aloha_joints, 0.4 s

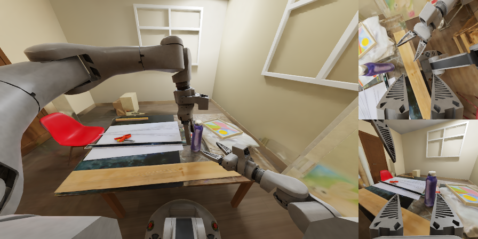R joints -109 -16 15 -139 14 -24 32, 326 -154 271, 82 51 -26, 53 -85 0, 119. L joints -33 28 87 -108 -28 66 -78, 290 -31 388, -5 -17 -98, -97 26 0, 89. Base. Head 0 30. Camera -116 26 725, 86 0 -51, 1 -100 0
[-0.571, 0.484, 1.525, -1.889, -0.490, 1.145, -1.368, 0.75, -1.908, -0.276, 0.269, -2.424, 0.250, -0.422, 0.565, 0.99, 0.000, 0.000, 0.000, 0.000, 0.526]

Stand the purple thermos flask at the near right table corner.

[-0.571, 0.484, 1.525, -1.889, -0.490, 1.145, -1.368, 0.75, -1.908, -0.276, 0.269, -2.424, 0.250, -0.422, 0.565, 0.99, 0.020, -0.004, 0.001, 0.000, 0.526]
